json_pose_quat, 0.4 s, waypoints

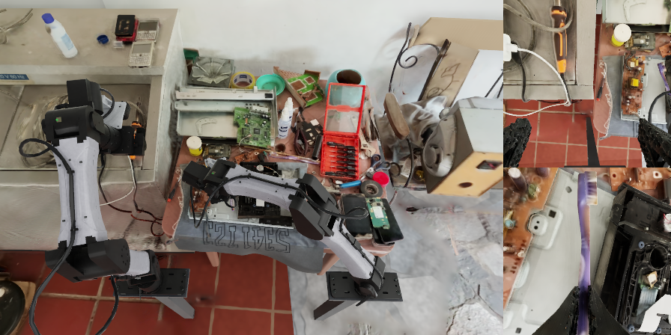R 281 96 72, 47 -10 -88, 24 -94 24, 10. L 273 350 313, 45 -1 -89, 1 -100 2, 94. Camera -192 24 964, 53 0 -85, 2 -100 1
{"right": {"position": [0.281, 0.096, 0.072], "rotation": [0.088, 0.958, 0.148, 0.230], "gripper": 0.010}, "left": {"position": [0.273, 0.350, 0.313], "rotation": [0.008, 0.973, 0.005, 0.232], "gripper": 0.094}}

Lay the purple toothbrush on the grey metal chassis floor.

{"right": {"position": [0.294, 0.098, 0.067], "rotation": [0.097, 0.952, 0.128, 0.260], "gripper": 0.002}}
